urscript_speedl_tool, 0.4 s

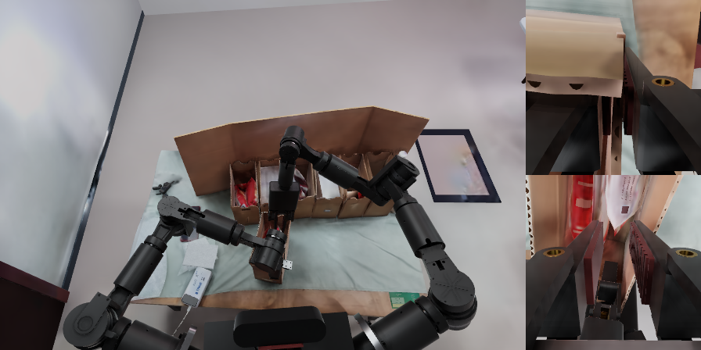R 31 1064 467, -7 97 -23, 100 7 1, 20. L 15 1184 336, 0 100 0, -13 0 -99, 5. Camera 1300, -2 84 55, 100 3 0

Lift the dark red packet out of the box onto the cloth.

speedl(in_tool([-0.023, -0.069, 0.009, -0.11, 0.12, 0.24]), a=5) # right
rq_move(190) # right
speedl(in_tool([0.000, 0.000, 0.000, 0.00, 0.00, 0.00]), a=5) # left
rq_move(255) # left
